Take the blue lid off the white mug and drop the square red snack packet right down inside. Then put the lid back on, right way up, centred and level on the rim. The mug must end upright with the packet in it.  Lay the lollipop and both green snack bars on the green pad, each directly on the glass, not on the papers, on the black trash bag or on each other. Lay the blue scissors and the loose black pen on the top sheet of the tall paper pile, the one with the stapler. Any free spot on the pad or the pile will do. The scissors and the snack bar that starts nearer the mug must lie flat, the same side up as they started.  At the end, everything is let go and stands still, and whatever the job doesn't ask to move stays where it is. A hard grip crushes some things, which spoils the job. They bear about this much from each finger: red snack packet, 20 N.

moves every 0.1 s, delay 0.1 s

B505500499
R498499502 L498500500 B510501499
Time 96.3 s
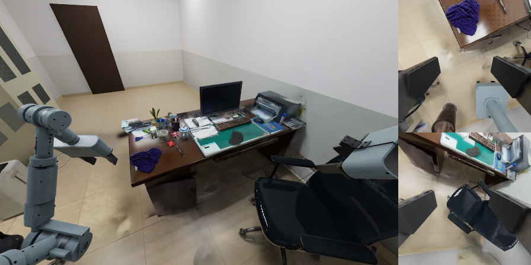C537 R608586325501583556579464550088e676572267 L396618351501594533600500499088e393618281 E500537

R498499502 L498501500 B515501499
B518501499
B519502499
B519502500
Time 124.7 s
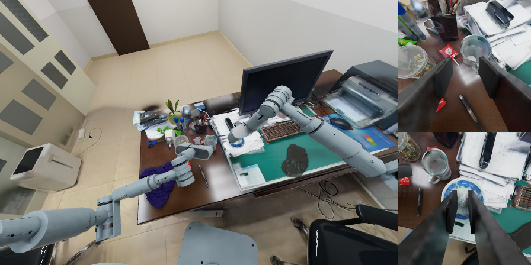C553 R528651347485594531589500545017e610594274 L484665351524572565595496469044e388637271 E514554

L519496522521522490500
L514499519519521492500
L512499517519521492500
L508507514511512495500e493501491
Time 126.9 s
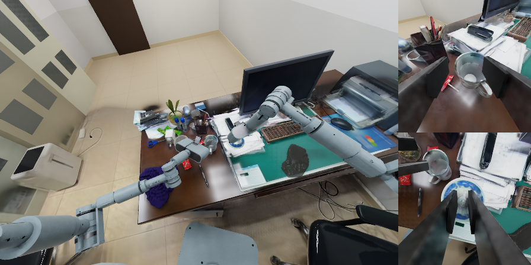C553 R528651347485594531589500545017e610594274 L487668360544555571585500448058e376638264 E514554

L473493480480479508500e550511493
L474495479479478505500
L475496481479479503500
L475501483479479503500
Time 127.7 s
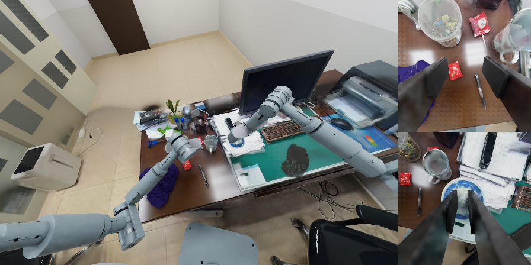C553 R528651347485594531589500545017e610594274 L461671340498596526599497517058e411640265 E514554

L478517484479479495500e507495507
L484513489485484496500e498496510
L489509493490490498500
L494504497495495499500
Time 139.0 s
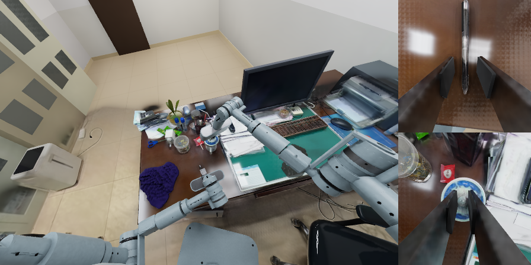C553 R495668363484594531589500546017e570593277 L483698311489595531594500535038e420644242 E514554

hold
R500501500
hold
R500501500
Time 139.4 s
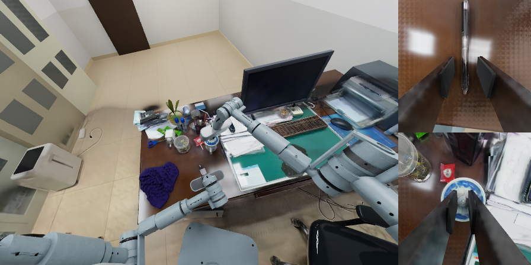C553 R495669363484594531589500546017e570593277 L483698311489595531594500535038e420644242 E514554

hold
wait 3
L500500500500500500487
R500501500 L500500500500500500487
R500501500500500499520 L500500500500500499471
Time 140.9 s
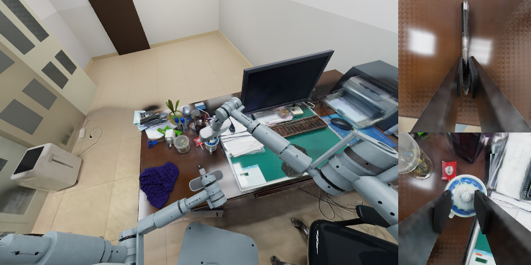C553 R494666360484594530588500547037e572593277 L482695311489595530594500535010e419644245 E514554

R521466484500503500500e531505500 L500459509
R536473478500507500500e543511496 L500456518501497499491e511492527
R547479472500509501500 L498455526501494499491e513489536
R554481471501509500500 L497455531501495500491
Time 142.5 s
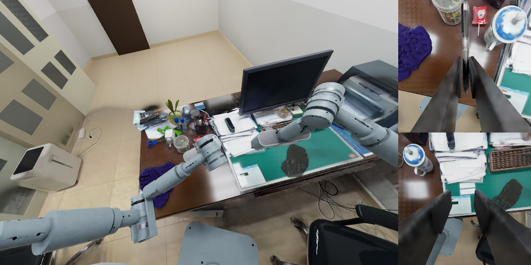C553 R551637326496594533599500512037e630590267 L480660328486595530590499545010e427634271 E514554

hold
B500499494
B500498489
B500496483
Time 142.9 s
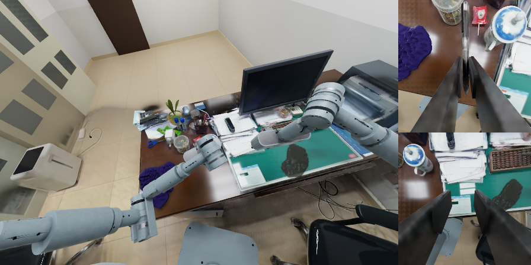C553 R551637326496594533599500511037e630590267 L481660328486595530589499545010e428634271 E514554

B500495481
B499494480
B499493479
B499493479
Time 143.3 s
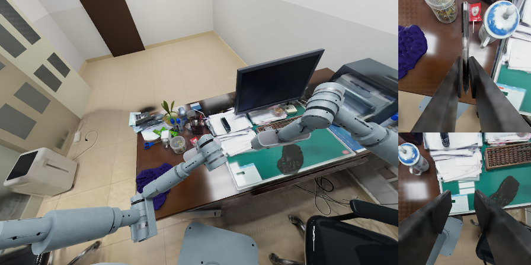C554 R554639324496594533599500512037e634592265 L484662326486595529589499545010e431636269 E514554

B499493479
B499493479
B499494479
B499494479
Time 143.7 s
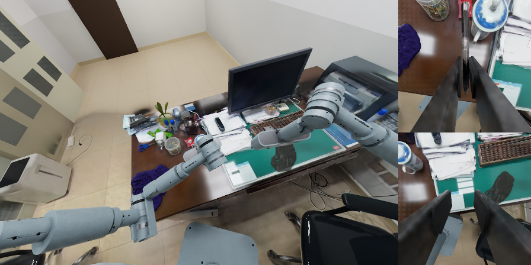C554 R558639323497594533599500511037e637592264 L488662326487595530590499544010e434636270 E514554

B498494479
B498493479
B498493479
B499493479
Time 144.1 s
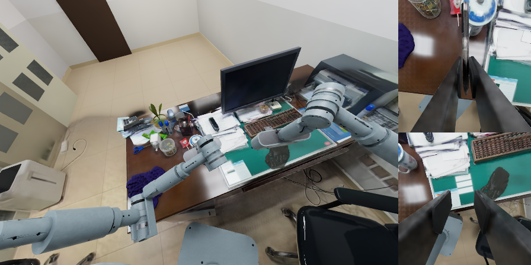C554 R554637322497594533599500511037e633590263 L484660325487595530590499544010e431634269 E514554

B499493480
B499493480
B499493480
B499493479
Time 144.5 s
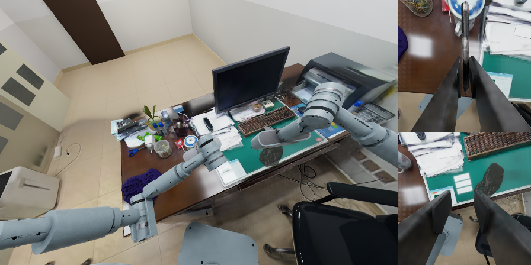C554 R553638324497594533599500511037e632591265 L483662327487595530590499544010e430635271 E514554

B499493479
B498493479
B498493479
B498494479
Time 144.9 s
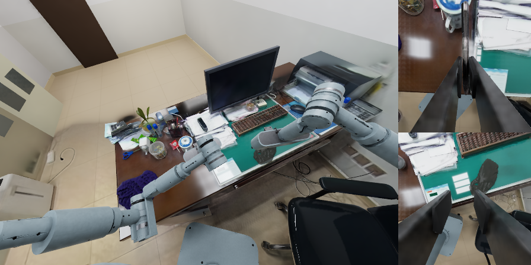C553 R554638326497594533599500510037e633590267 L484661329487595530590499544010e430634274 E514554

B499494479
B499494479
B499493479
B499493479
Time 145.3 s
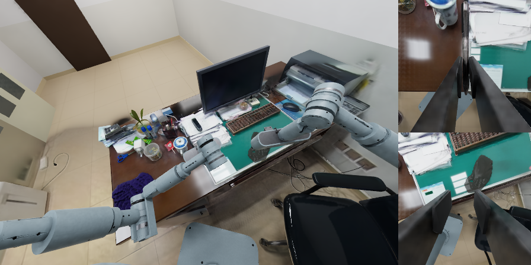C554 R556637325497594533599500511037e635590267 L485660327486595530589499545010e432634271 E514554

B499493479
B499493479
B499493479
B499493479
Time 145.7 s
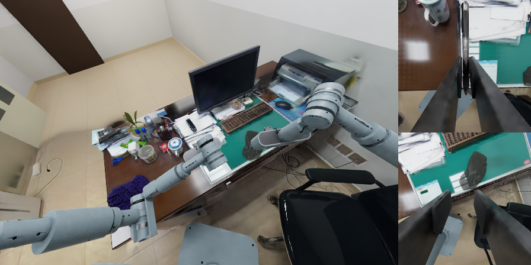C553 R551634324497594533599500511037e630587265 L481657326487595530590499544010e427630270 E514554

B499493480
B499493480
B499493479
B499493479
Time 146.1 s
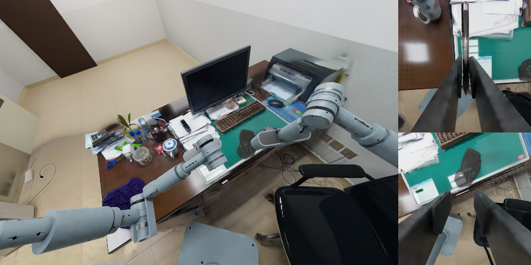C554 R557639324497594533599500511037e636592265 L486662327487595530590499544010e433636271 E514554

B499493479
B499493479
B499493480
B499493479
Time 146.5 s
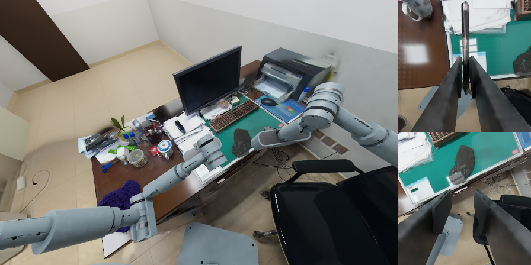C553 R551635324497594533599500510037e630588264 L481659327487595530590499544010e427632271 E514554

B499493479
B499493479
B499493479
B499494479
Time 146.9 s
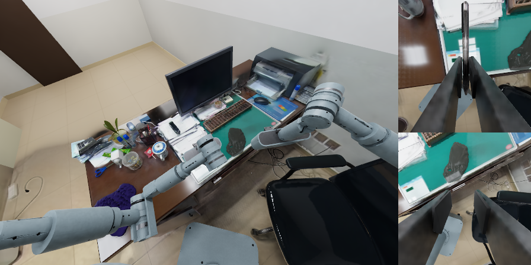C553 R555635325497594533599500510037e634588265 L485658328487595530590499543010e431632272 E514554

B499494480
B499494480
B499493479
B499493479
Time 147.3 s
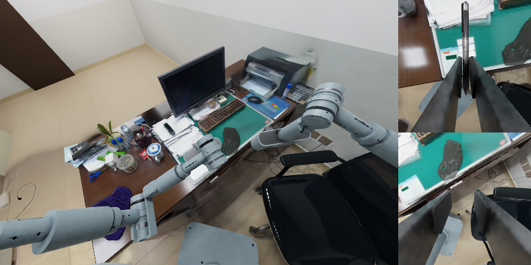C553 R551634324497594533599500510037e630587265 L481658327487595530590499544010e427631271 E514554

B499493479
B499493479
B499494485
B500496491
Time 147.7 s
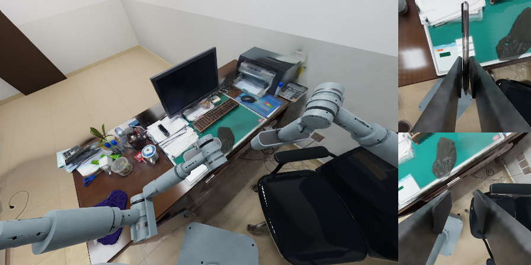C553 R552638328497594533599500511037e631590270 L482661331487595530590499544010e428634275 E514554

hold
hold
hold
hold
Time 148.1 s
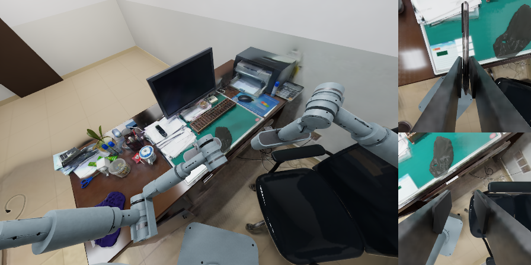C554 R547637322497594533599500511037e626590263 L477660325487595530590499544010e423634269 E514554

L490501511500499499491
L480503522500498499491
L468506535500496500491
L461507544500495501491e469494526
L457507548500494501491e467492527
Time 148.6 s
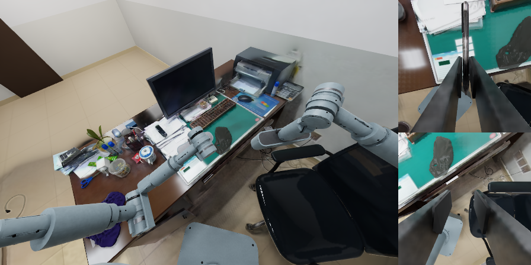C554 R547637322497594533599500511037e626590263 L465663338486595529588499548010e415633275 E514554

L455506550501494500491
L456507548500495500491
L456507547500495501491
L456506548500494501491
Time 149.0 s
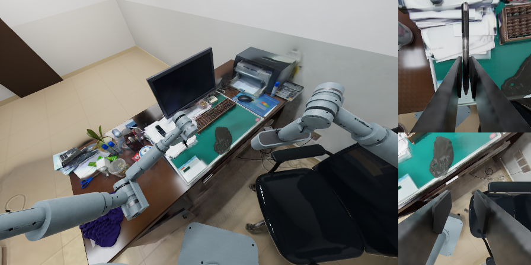C554 R547637322497594533599500511037e626590263 L447666359483595528584499555010e403629284 E514554

L456507548500494500491
L457506548500495500491
L456506547500495501491
L459507545500494500491
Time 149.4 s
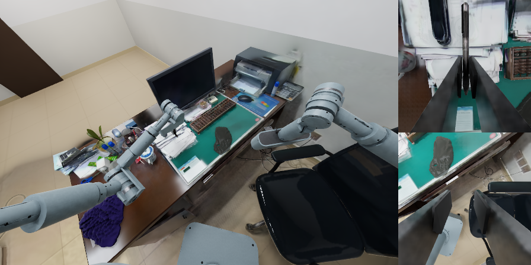C554 R547637322497594533599500511037e626590263 L429670380481595526579499561010e396623293 E514554

L461509542500494500491
L475513527500497500491e501492508
L488518512e504500500
L496519504
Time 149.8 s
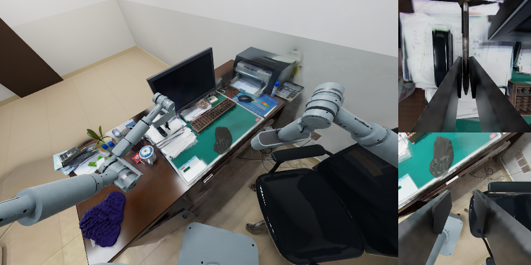C554 R547637322497594533599500511037e626590263 L417675394480594526576498565010e393618298 E514554

L498517500
L500509500
L500503499
hold
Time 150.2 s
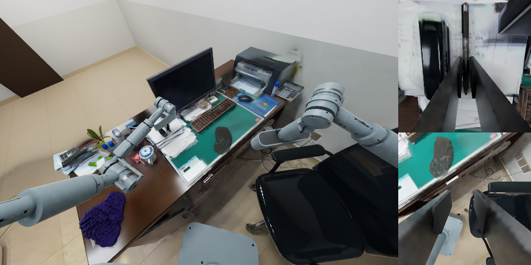C554 R547637322497594533599500511037e626590263 L417680394480595525576499565010e394619297 E514554

hold
L500500500500500500514
L500500500500500500514
L500500500500500500506
hold
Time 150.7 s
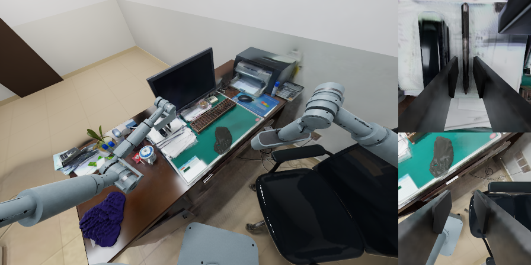C554 R547637322497594533599500511037e626590263 L417680394480595525576499565024e394619297 E514554

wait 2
L500486500
L500473500
L495459498
L492449496
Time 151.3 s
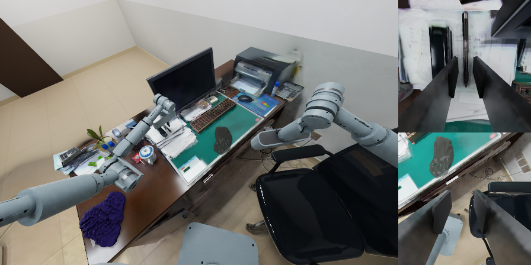C554 R547637322497594533599500511037e626590263 L418672392480595525576499565024e394618298 E514554

L479458489500492499514
L467471481499485498514
L458485474499483497500e491511488
L451495469498482497500e488515482
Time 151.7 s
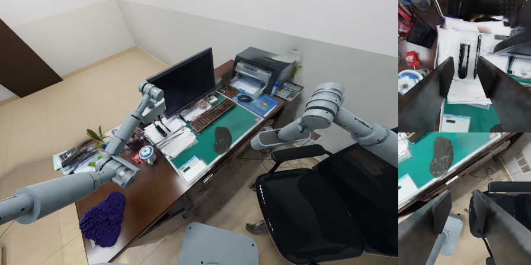C554 R547637322497594533599500511037e626590263 L404655385479596520563498577038e389618297 E514554

L450500467498481497500
L449500468498481497500
L448500467498481496500
L449500468499481496500
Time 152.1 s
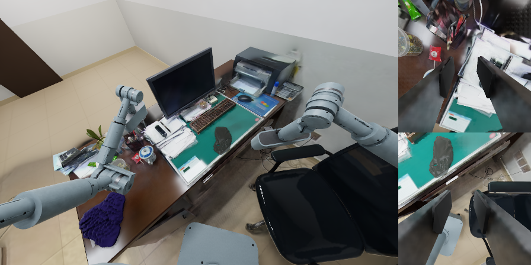C554 R547637322497594533599500511037e626590263 L381655370479597510538499593038e382623290 E514554

L449500468499481497500
L449501467499482497500
L449501467500482496500
L448500467500481496500
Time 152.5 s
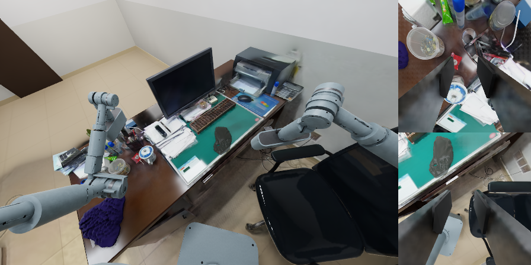C554 R547637322497594533599500511037e626590263 L362655358482598504514499599038e375627283 E514554

L448500467500481497500
L449500468500481497500
L449503467500481496500
L448505467501481496500
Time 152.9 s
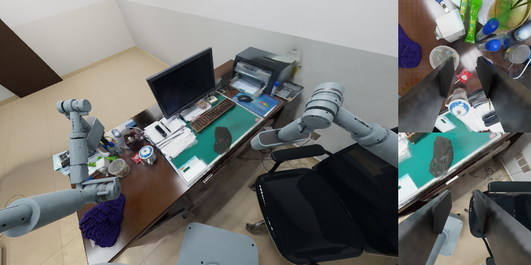C554 R547637322497594533599500511037e626590263 L337656342488599499481499598038e367629276 E514554

L450512468501480496500
L451519468501480497500
L454526469502481497500
L456530470502481497500e496504486
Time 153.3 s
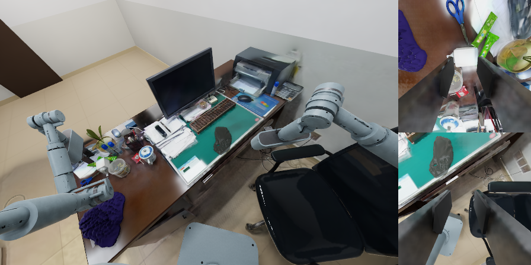C554 R547637322497594533599500511037e626590263 L316664329494600499453498588038e362630269 E514554

L458531471501481497500e496502489
L460530473501482496500
L469522478501486497500
L478515485501490498500
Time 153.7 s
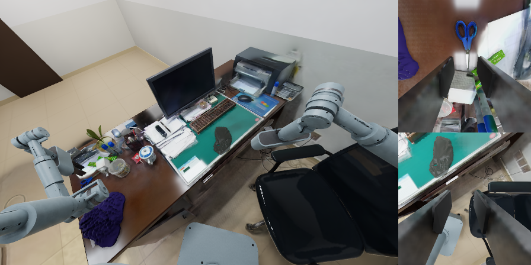C554 R547637322497594533599500511037e626590263 L300675318499600499434500575038e360631265 E514554

L489508493500496499500
L497502497
hold
hold
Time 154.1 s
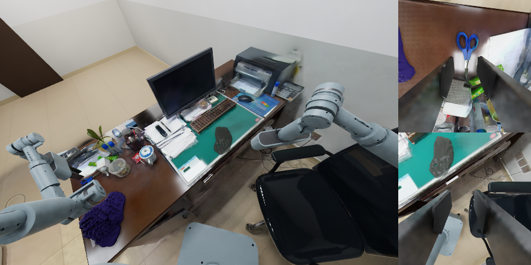C554 R547637322497594533599500511037e626590263 L296678315500600499429500570038e358631263 E514554

L501509503
L502519505
L503529506501500500500
L503535506
L503531502
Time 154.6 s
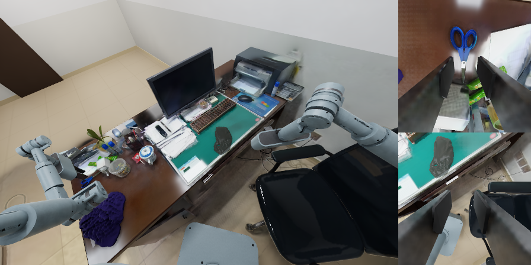C554 R547637322497594533599500511037e626590263 L296689318499600501429498570038e360632262 E514554

L502526500
L500520499
L501516499
L500508499
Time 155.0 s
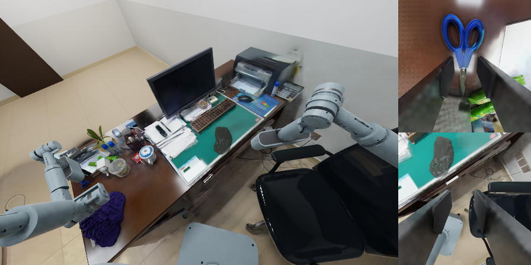C554 R547637322497594533599500511037e626590263 L296698319499600501429499570038e361633261 E514554

hold
hold
hold
L500500500500501500462
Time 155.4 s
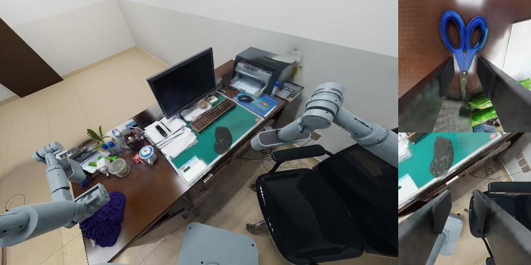C554 R547637322497594533599500511037e626590263 L297699318499600501429499570038e361633261 E514554

L500500500500501500462
L500500500500500500476
L500500500500500500476
L500500501500500500476
L500485501
L500471500
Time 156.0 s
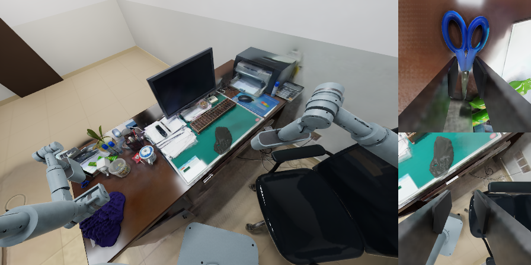C554 R547637322497594533599500511037e626590263 L297698318500600500429500571025e361633261 E514554

L499455500
L499442501
L498439503
L498438503
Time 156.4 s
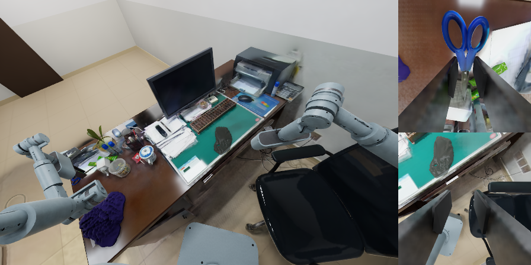C554 R547637322497594533599500511037e626590263 L298678318501600500429500571025e358630264 E514554

L505441507501502501490
L511447511501503501490
L526463521501514500490
L537479529501524500490
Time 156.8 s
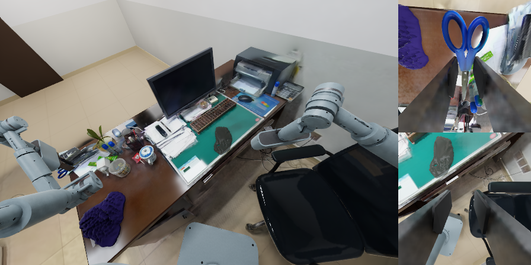C554 R547637322497594533599500511037e626590263 L303653322499600501437499578025e356625273 E514554

L545491533500526500490
L549498535500526500490e520502514
L552500537500527500490e521501515
L552500537500526500490
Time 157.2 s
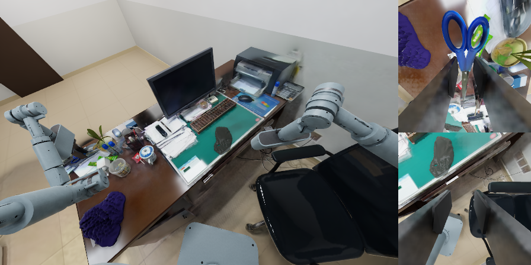C554 R547637322497594533599500511037e626590263 L324651337500600501473499596025e361624278 E514554

L551500536500526500490
L551500536500527500490
L551499536500527501490
L552500535500526500490
